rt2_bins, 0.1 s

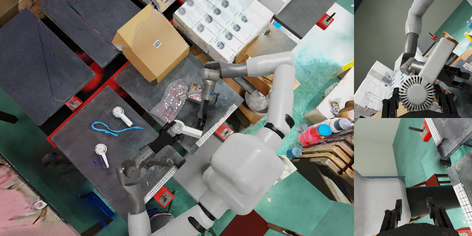R 238 -68 184, -48 79 -37, 41 -18 -90, 44. L 299 36 345, -9 -100 -2, -69 8 -72, 60. Camera 177 160 1357, 15 -15 -98, -74 -68 0

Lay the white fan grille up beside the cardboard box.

0 130 134 150 151 154 122 101 128 128 128 128 128 128 92
